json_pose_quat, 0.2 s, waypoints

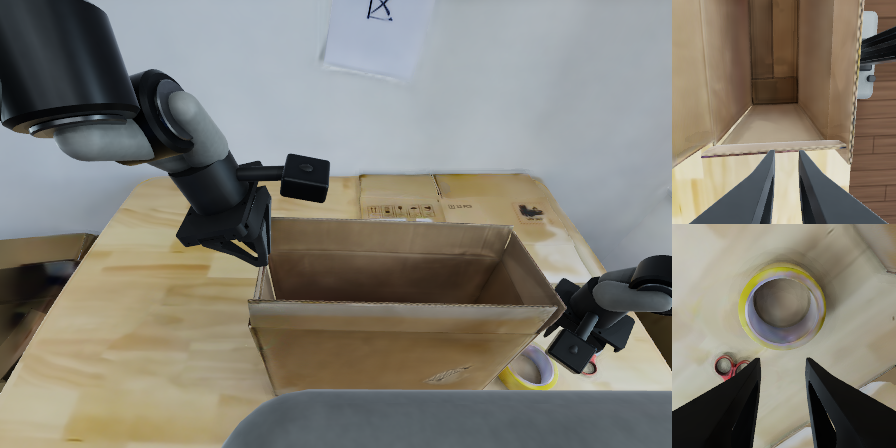R 306 -313 149, -1 3 -100, 71 70 1, 29. L 307 146 366, -4 -28 -96, -100 3 4, 15. Base. Camera 66 62 671, 69 -1 -72, 0 -100 1
{"right": {"position": [0.306, -0.313, 0.149], "rotation": [0.011, -0.387, -0.922, -0.010], "gripper": 0.029}, "left": {"position": [0.307, 0.146, 0.366], "rotation": [0.113, 0.693, -0.707, 0.084], "gripper": 0.015}, "base": [0.000, 0.000, 0.000]}

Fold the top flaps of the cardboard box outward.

{"right": {"position": [0.308, -0.307, 0.125], "rotation": [-0.043, -0.289, -0.956, 0.017], "gripper": 0.030}, "left": {"position": [0.312, 0.136, 0.361], "rotation": [0.063, 0.697, -0.712, 0.056]}, "base": [0.000, 0.000, 0.001]}
